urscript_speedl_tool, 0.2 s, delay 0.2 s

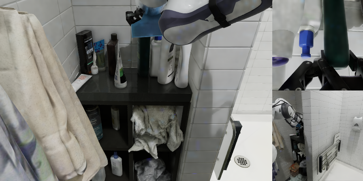R 30 202 752, -6 63 78, -100 0 -8, 44. Camera 397, 0 54 84, 100 0 0

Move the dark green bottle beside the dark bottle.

speedl(in_tool([-0.025, 0.013, -0.021, 0.00, 0.00, 0.00]), a=5)
rq_move(245)
